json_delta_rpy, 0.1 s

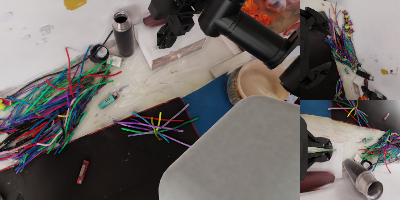R 511 -142 100, 1 42 -91, 100 -2 0, 5. L 266 444 216, 74 -31 -60, -37 -93 1, 92. Camera 160 70 905, 23 -11 -97, -44 -90 0

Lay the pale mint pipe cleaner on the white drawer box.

{"right": {"position": {"x": 0.0, "y": 0.0, "z": -0.7}, "grip": 0.00}}
